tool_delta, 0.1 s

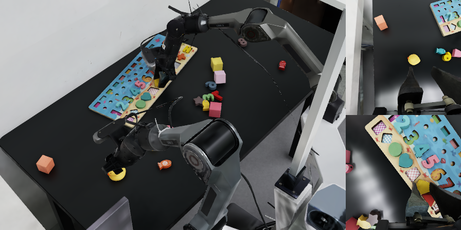R -57 1093 1118, -29 95 -13, -39 0 92, 32. L -149 1010 722, -31 88 35, 75 0 66, 49. Camera 1117, -1 75 66, 100 1 0

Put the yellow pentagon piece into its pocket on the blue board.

R498499504500500501468 L500500500500500500501
